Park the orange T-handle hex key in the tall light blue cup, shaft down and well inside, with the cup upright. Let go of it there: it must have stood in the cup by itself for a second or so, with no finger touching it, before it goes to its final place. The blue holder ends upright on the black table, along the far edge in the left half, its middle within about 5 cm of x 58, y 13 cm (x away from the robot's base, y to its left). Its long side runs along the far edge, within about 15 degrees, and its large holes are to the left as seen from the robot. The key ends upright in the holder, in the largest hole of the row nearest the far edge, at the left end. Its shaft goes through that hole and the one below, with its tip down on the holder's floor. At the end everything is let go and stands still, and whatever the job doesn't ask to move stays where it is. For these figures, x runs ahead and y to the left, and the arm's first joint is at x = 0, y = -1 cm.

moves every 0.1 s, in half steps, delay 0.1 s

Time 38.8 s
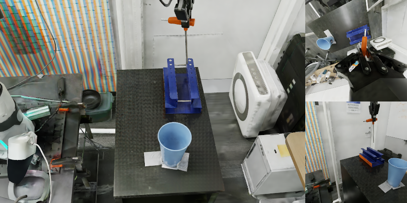C551 R522623421512599501531495595019e399546386

R522496567496510505490
R523500569496510505490
R524502574496510505490
R521502562497508503490
R519514547497508503490
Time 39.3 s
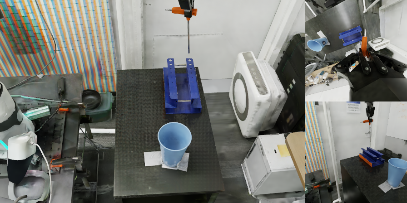C551 R525626437511599501531495595019e406548391

R517520528497510503490
R516524515497510503490
R516520511499510502490
R516516509500510500490
R514510508500510500490
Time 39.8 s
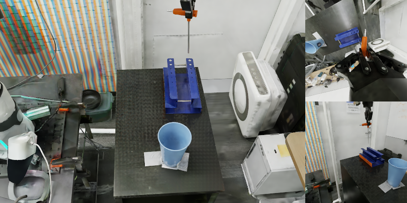C551 R527632441509600501531496595019e410550394

R512506508498508499490
R510504509498508499490
R510504509498508499490
R512504508499510498490
R511500505499510498490
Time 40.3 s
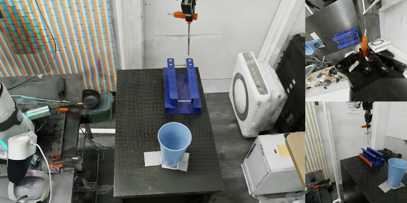C551 R527635443509600501531497595019e412551395

R510494501499510498490
R507490498498508499490
R507488498498508499490
R505488497498506499490
R504492495
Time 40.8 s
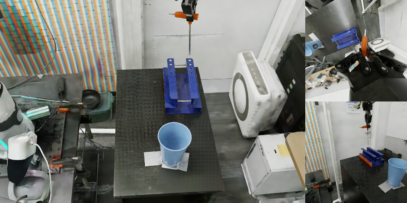C551 R528636444510600501533496594019e413552396

R503496490
R501500488
R500500492
R499502496
hold
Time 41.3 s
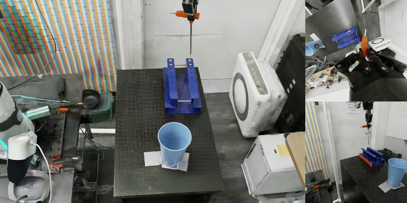C551 R529635443510600500535496594019e413552396

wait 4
R502504499
R504510499501500502490
R507514498
R507518498
R506520500
R505518504
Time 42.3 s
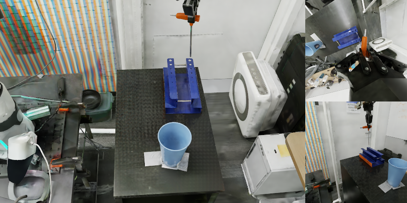C551 R529637443508600499535498594019e414552396

R505516504
R505516506
R505514504
R505514504
R505512504
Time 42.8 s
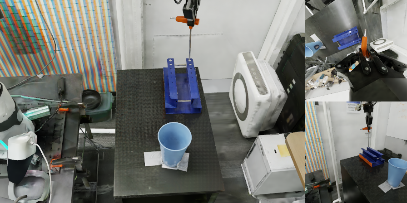C551 R529640443507600499535499594019e416553396

R505512504
R505510506
R503510505
R503508505
R503508503
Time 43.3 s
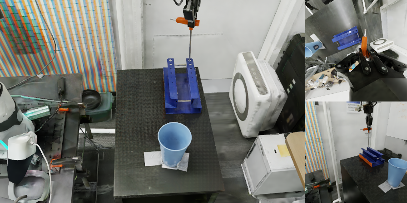C551 R530641443507600499535499594019e416553397

R501508502
R501508502
R501508502
R501508502
R501508502
R499506502
R497506503
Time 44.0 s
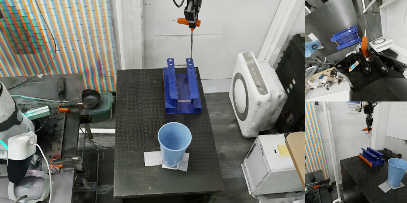C551 R531641443508600499535498594019e416553397

R497506503
R497508503
R497510503
R497512503
R497516503
R497522503
R499528504
R497532503
R500500500500500500490
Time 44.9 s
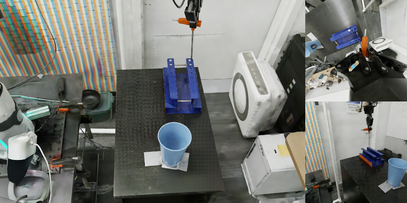C551 R531641443509600500535497594019e416553397

R500500500
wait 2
R493500502
R489500503501500498490
R487500502
R487500502
R487502502
R487502502
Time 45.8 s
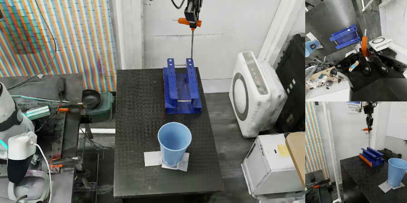C551 R531641443511599500535496594019e415553396

R487502502
R487504502
R489504501
R494504500
R498504499
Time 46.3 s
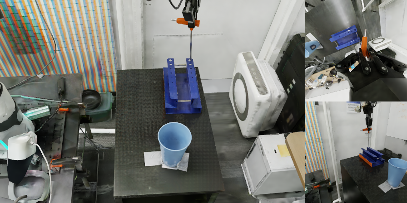C551 R530642443511599501535496594019e414552396

hold
R508494500
R511492499
R513494500
R513494500
R513496500
R513502500
R513506500
R513512500
R513518500
R513522500
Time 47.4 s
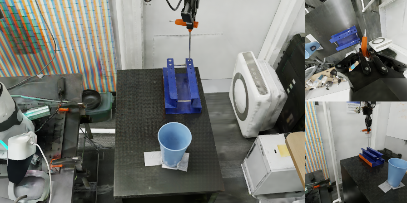C551 R529643444510599501535496593019e414552396

R513524500
R511526499
R511524497
R511526497
R511526497
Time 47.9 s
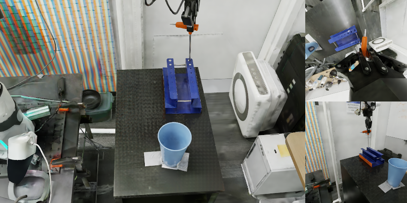C551 R530646444510599500535496594019e416553397

R511524497
R511524497
R511524497
R512524495
R512524495
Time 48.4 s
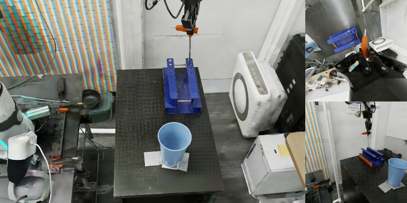C551 R530650444510599500535496594019e417554397

R512526495
R512524495
R512526495
R512526495
R512524495
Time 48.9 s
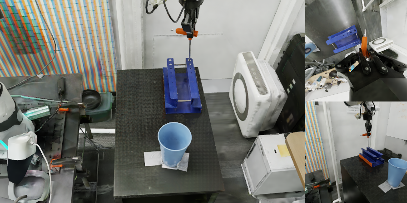C551 R530653444510599500535496594019e418554398

R512526495
R512526493
R510524493
R510524493
R510526493
